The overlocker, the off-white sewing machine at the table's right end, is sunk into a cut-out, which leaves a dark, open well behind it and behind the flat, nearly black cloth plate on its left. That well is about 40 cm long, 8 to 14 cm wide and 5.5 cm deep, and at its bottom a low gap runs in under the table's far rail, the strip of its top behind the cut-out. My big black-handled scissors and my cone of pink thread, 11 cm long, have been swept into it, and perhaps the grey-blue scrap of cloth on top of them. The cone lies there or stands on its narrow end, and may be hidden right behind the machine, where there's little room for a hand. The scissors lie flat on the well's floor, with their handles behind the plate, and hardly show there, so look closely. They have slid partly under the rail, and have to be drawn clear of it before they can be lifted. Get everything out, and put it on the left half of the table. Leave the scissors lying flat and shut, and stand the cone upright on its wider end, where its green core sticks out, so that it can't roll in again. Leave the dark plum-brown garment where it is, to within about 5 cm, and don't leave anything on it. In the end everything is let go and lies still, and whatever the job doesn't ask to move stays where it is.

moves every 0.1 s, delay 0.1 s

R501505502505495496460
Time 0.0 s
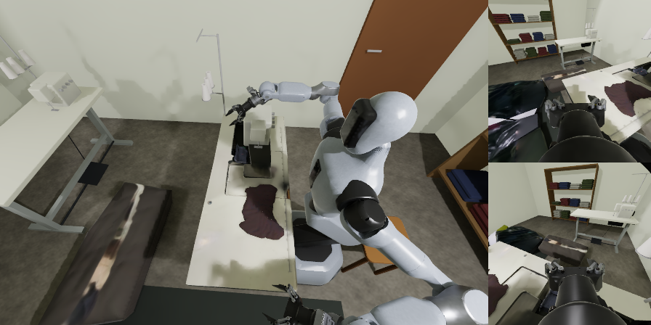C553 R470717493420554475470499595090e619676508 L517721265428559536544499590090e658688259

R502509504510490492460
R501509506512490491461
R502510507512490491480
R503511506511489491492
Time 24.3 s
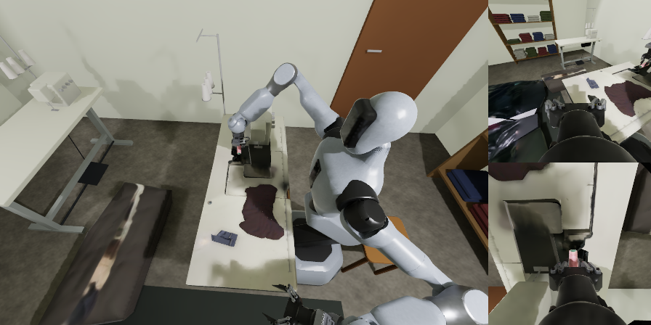C553 R490769479501598521400500508029e550631480 L517721265428559536544499590090e658688259

R502501500
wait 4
R496498485494502503490
R492495470489504506490
R491493470489504506490
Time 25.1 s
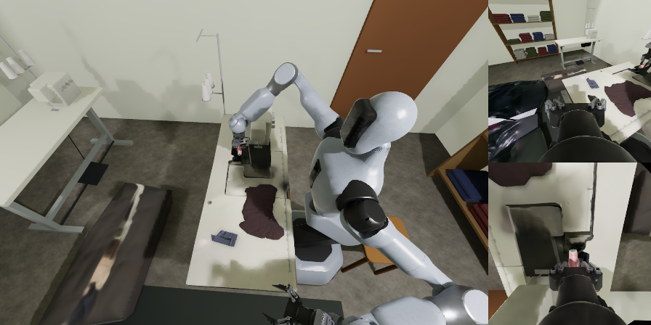C553 R489768473499599513401497511029e552632482 L517721265428559536544499590090e658688259

R491493470489504506490
R490493467488505506490
R491494470489504505490
R491493470490504506490
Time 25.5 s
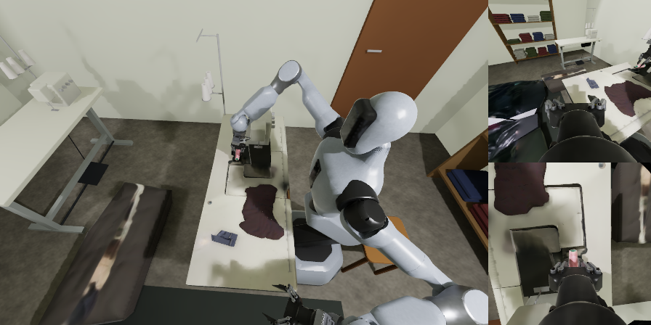C553 R485766460491600497402492518029e557633487 L517721265428559536544499590090e658688259

R491493467488505507490e510504509
R493494470489504505490
R492494471490504505490
R490493467488505507490
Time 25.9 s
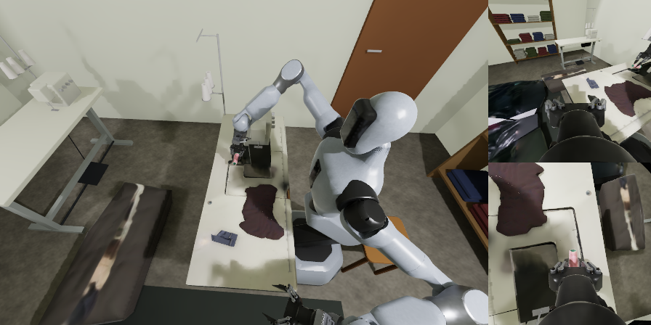C553 R482763448482597483404487526029e560636490 L517721265428559536544499590090e658688259

R493495470489504505490
R493495470489504505490
R491493466488505506490
R494494470489504505490
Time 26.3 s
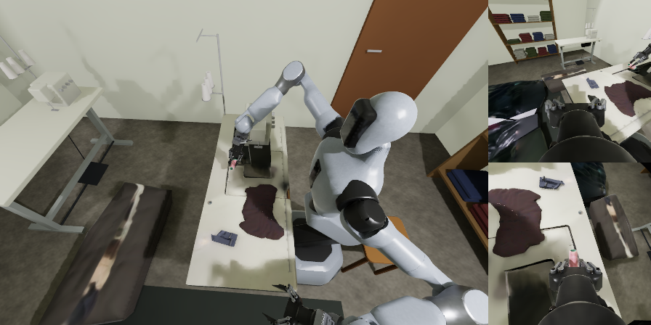C553 R478761434472591468408484535029e563640494 L517721265428559536544499590090e658688259

R493494470489504506490
R492494467488505506490
R495495470489504505490
R493494470489504505490
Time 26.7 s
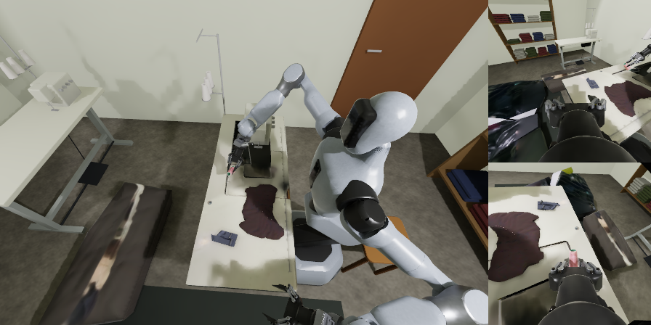C553 R475759422463582456412483543029e564645496 L517721265428559536544499590090e658688259

R492494467488505506490
R494495470490504505490
R495495471489504504490
R491493467488505506490
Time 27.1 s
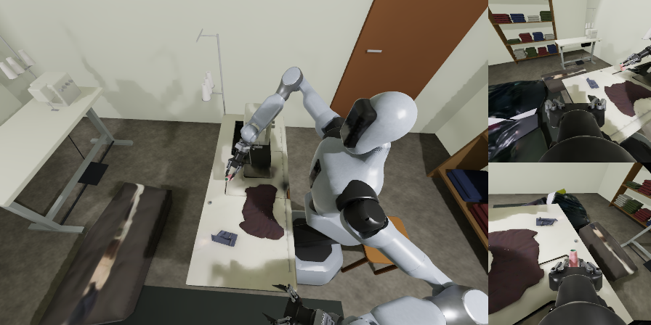C553 R471756409453570446416484552029e562650497 L517721265428559536544499590090e658688259

R494495471490504505490
R495495469489503505490
R492493467488505506490
R495496470490504504490
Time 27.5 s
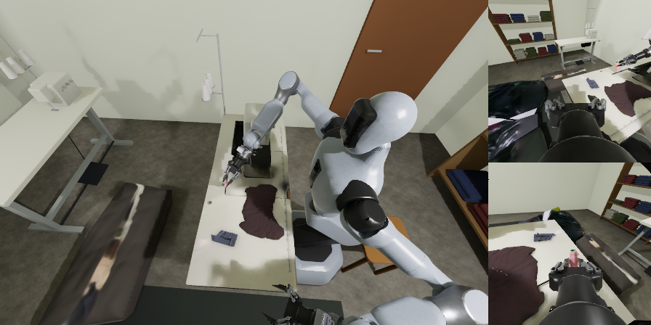C553 R467753396443556440422486561029e559656496 L517721265428559536544499590090e658688259

R495495468489503505490
R491494467488505506490
R494497471490504504490
R494495470489504505490
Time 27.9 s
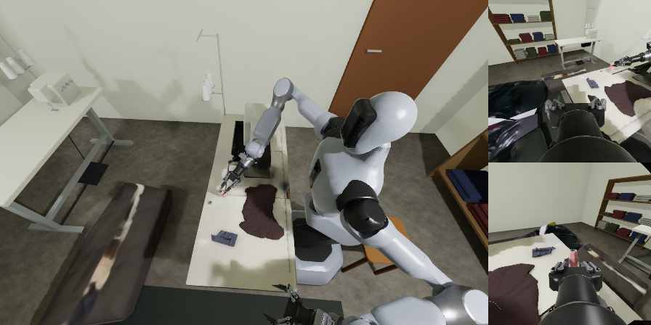C553 R465751383436542435426491567029e552664492 L517721265428559536544499590090e658688259

R491493468488505506490
R494497470490503505490
R493497470489504505490
R490498468488505506490
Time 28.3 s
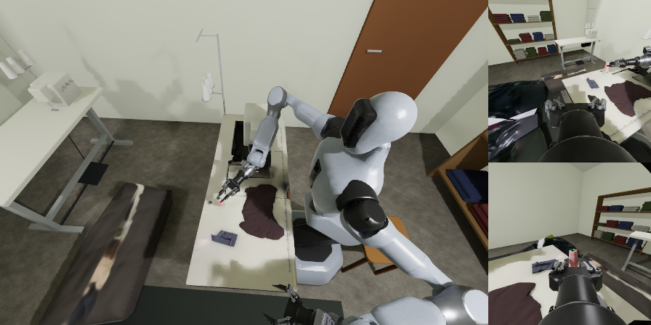C553 R461747371428525435432497573029e544672486 L517721265428559536544499590090e658688259

R494501472490503505490
R494509479495502502490e481514477
R493514483e481507477
R495514483
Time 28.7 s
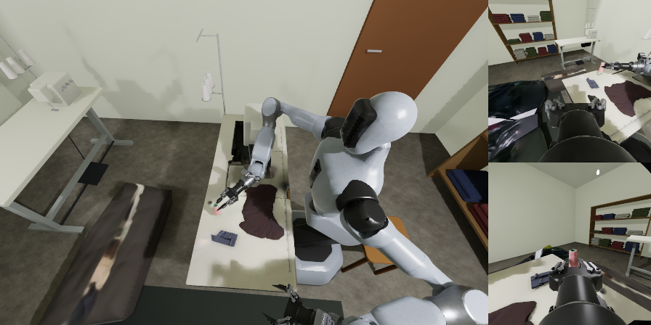C553 R459750360426515435434501575029e537680477 L517721265428559536544499590090e658688259

R495512489
R497511492
R497509495
R497507496
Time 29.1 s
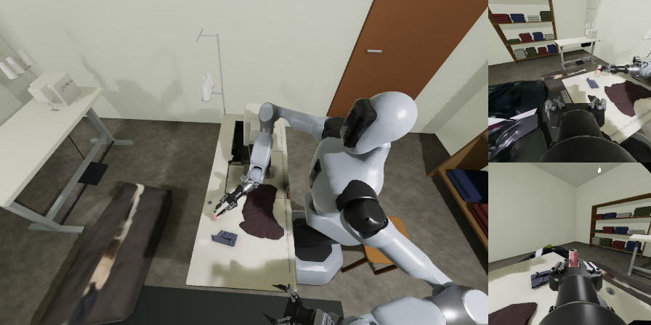C553 R458755356426516435434501575029e533683472 L517721265428559536544499590090e658688259

R497506497e494501490
R498505496e493500490
R498506497
R497506498
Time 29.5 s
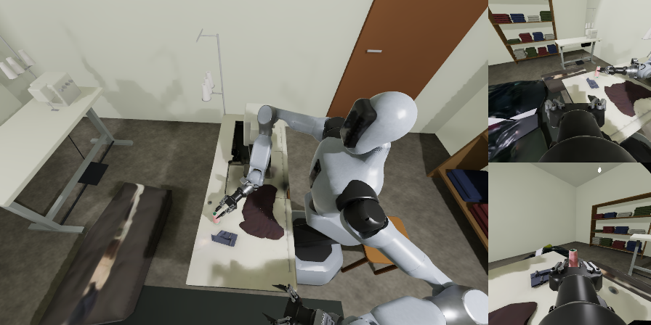C553 R457757355426516435434501575029e532684469 L517721265428559536544499590090e658688259

R498505499
R499502499
hold
hold
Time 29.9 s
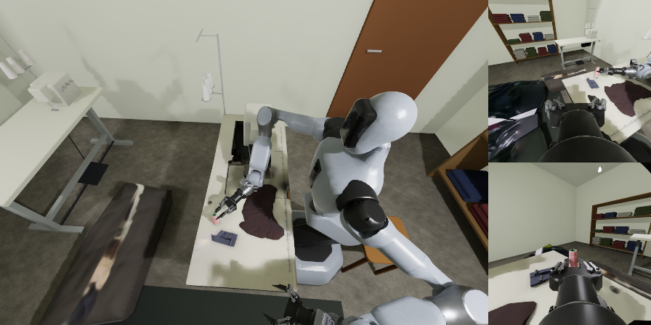C553 R457759354426516435434501575029e531685468 L517721265428559536544499590090e658688259

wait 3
R500500500500500501530
R500500500500500501530
R501501500500500500524
R501501500500500500507
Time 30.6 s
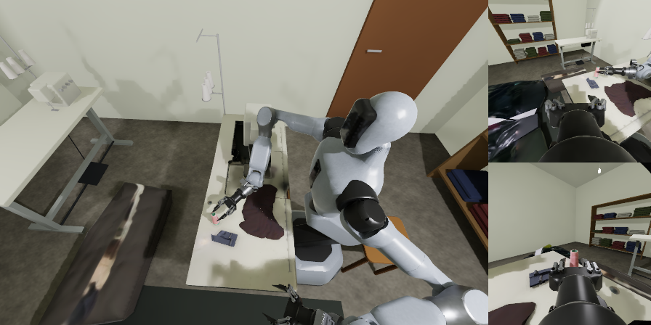C553 R457758354426515435434501575057e531685469 L517721265428559536544499590090e658688259

hold
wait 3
R512484511
R524468522
R522473530503499498488
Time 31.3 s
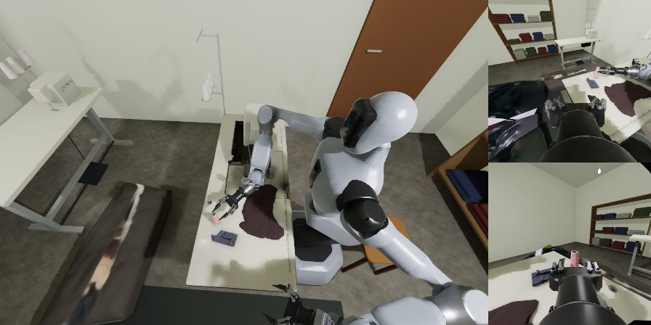C553 R461753359425515435435500576057e534681473 L517721265428559536544499590090e658688259

R518485530506497496488
R511491527506497497491
R507496528508496496500
R506503533510495495500
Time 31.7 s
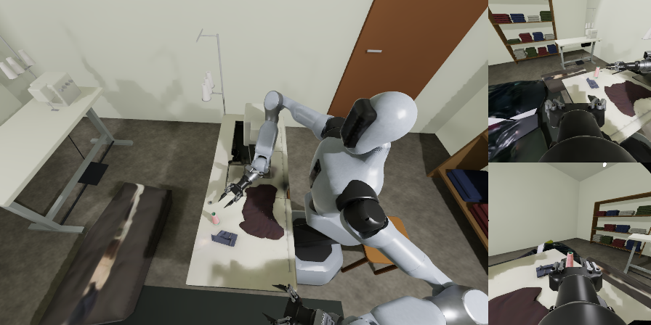C553 R468750370430526433430497571046e543669484 L517721265428559536544499590090e658688259

R503501535509496496500
R504503535510496495500
R504503535511496494500
R502501534510497495500
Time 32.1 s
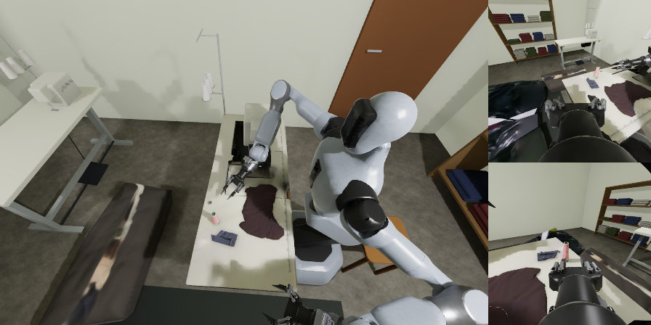C553 R470752385438542434425492565045e552659492 L517721265428559536544499590090e658688259

R503502534509496496500e523486513
R504503536510496495500e523487512
R501503536510497495500
R501501534510496496500
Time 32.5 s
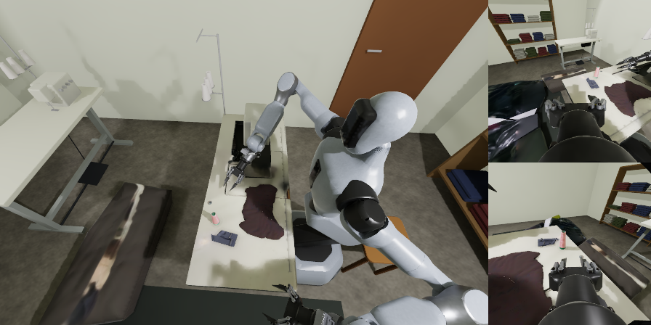C553 R472754398446556437420489559045e560653496 L517721265428559536544499590090e658688259

R502503537510495495500
R502502536510496495500
R501502537510497496500
R502503536510496496500
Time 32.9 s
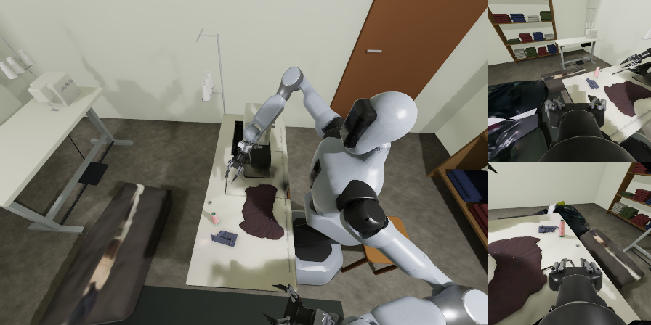C553 R475756412455568442415487551045e564647497 L517721265428559536544499590090e658688259

R502503536510496495500
R502502536510496495500
R502503537511496495500
R502503535510496495500
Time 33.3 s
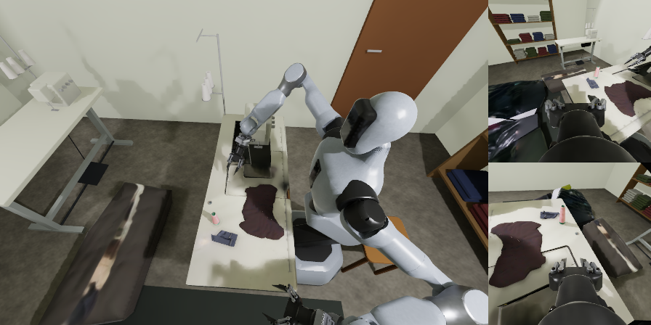C553 R477758427465580451411487543045e566643496 L517721265428559536544499590090e658688259

R502503534510496496500
R503504537511495495500
R503503534510496495500
R501502535510496496500e497494496
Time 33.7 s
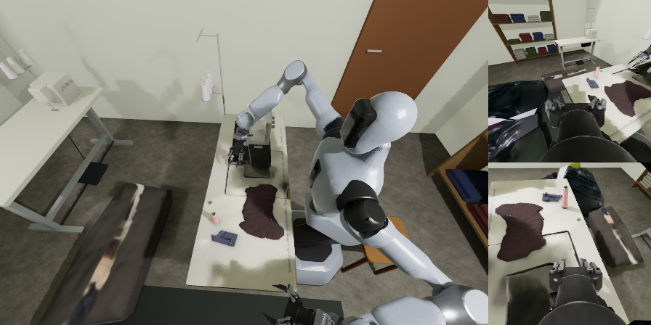C553 R479760441474588461407488534045e565638494 L517721265428559536544499590090e658688259

R504503536511495495500
R502503535510496495500
R502503535510496495500
R504504537511496495500
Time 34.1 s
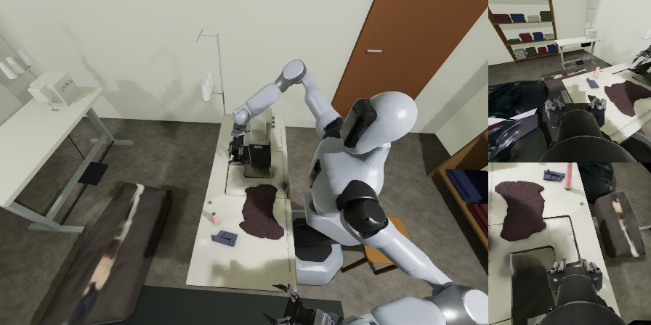C553 R481762455484595473404491526045e562636491 L517721265428559536544499590090e658688259

R503503534510496495500
R503503533510496495500
R504505536511495495500
R505507533510495495500
